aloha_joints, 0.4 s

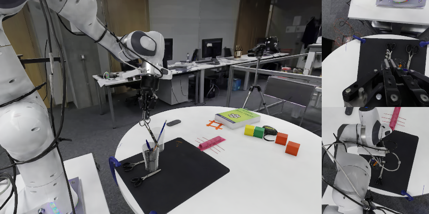R joints 6 -10 7 -133 -13 100 9, 373 27 281, -33 -32 -89, -19 94 -27, 5. Camera 132 -586 579, 42 83 -37, 89 -46 -3
[0.101, -0.168, 0.123, -2.330, -0.221, 1.748, 0.154, 0.06]

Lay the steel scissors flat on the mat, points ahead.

[0.013, -0.413, -0.012, -2.618, -0.132, 2.067, 0.169, 0.00]
